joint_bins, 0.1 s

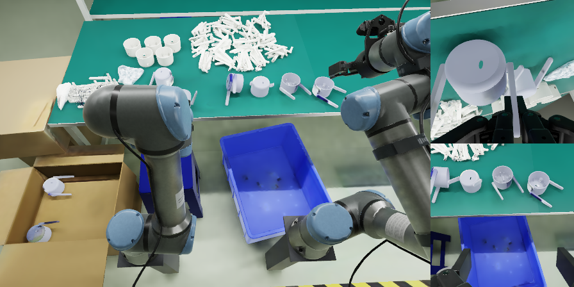R joints -72 -53 -111 -76 81 15, 378 -369 439, 52 0 -85, 0 -100 0, 88. L joints -94 -114 -133 29 106 -174, 583 207 120, 77 22 -59, -8 96 26, 7. Camera -192 38 1005, 52 -1 -86, -3 -100 -1

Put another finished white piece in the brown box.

128 128 128 128 128 128 255 129 135 128 120 127 129 0
